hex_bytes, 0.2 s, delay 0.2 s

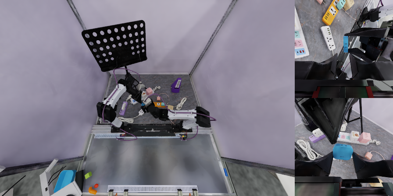R -26 754 342, -58 33 75, 76 -10 64, 68. L -72 722 364, 69 70 -17, 45 -60 -66, 40. Camera 941, -1 88 48, 100 1 0

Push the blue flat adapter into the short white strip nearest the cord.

8017FC8008008008006DA8048038018008008008D4
